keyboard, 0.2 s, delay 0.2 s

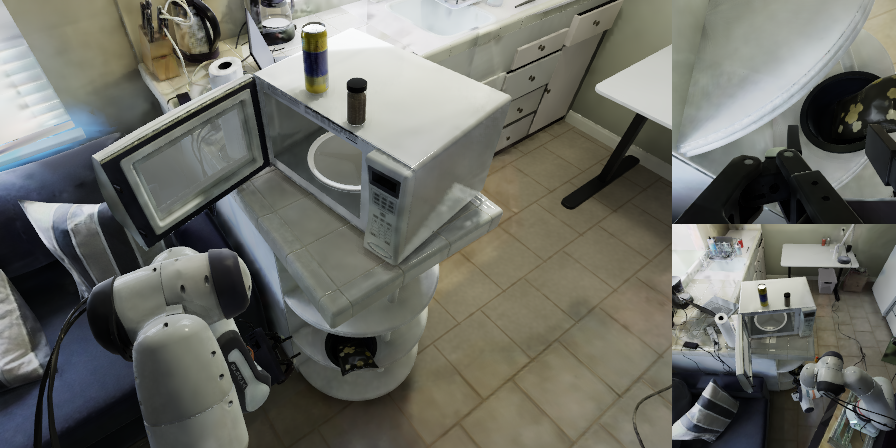R -130 1129 535, 59 51 62, 47 41 -78, 46. Camera 864, 0 75 66, 100 1 0

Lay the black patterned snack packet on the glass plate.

> d11 f43 s13 i4 e5 j5 x1
